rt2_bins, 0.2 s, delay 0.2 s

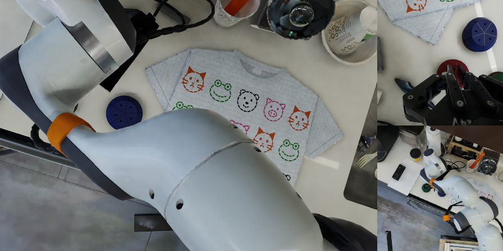R 570 341 230, -18 -24 -95, -81 59 0, 17. Camera 439 300 1010, 1 -15 -99, 1 -99 15

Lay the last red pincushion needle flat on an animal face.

0 127 128 127 128 128 128 206
